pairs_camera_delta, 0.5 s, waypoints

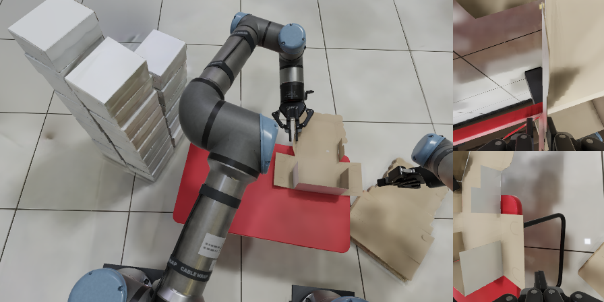R 452 91 902, -66 25 71, 74 36 56, 1. L 214 -43 990, 3 100 -2, 96 -4 -29, 17. Camera 886, 2 -43 -90

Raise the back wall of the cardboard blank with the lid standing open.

R: position x=+0 y=+0 z=+0 grip=-1 | L: position x=+2 y=+2 z=-14 rotation rx=+7.8 ry=-6.9 rz=+3.4 grip=-17
